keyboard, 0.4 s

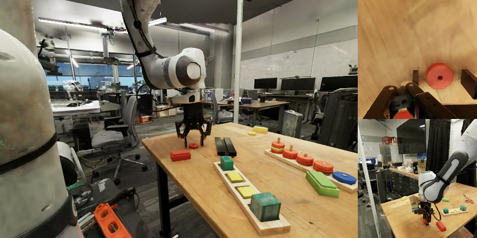R 53 224 544, 0 100 0, 99 0 12, 57. Camera 237, -1 21 98, 100 3 0

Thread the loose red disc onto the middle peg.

> d1 f1 w1 x40
